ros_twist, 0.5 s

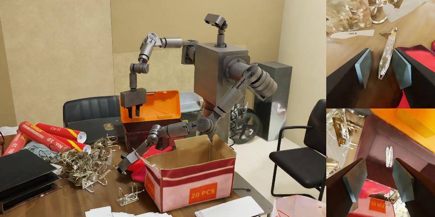R 458 -155 204, 1 1 -100, -94 -34 -1, 40. L 602 123 27, 43 -51 -75, -77 -64 0, 33. Camera 942 1680 934, -32 -88 -34, -94 34 0

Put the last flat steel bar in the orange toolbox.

right_twist: {linear: {x: 0.000, y: 0.000, z: 0.000}, angular: {x: 0.00, y: 0.00, z: 0.00}}
right_gripper: {position: 0.040}
left_twist: {linear: {x: -0.001, y: -0.001, z: -0.003}, angular: {x: 0.00, y: 0.00, z: 0.00}}
left_gripper: {position: 0.033}
